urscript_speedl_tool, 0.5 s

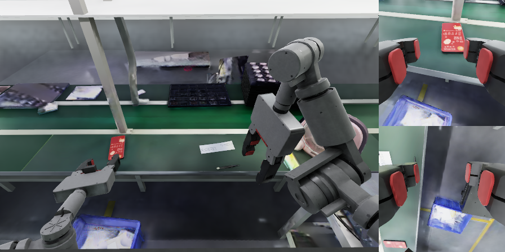R 254 598 422, -1 100 4, 20 4 -98, 106. L -429 727 542, -18 50 85, 98 4 19, 106. Base. Camera 1528, 0 68 74, 100 1 0

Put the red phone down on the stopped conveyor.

speedl(in_tool([0.000, 0.000, 0.000, 0.00, 0.00, 0.00]), a=5) # right
rq_move(0) # right
speedl(in_tool([0.000, 0.000, 0.000, 0.00, 0.00, 0.00]), a=5) # left
rq_move(0) # left
set_base([0.047, -0.008, 0.004])
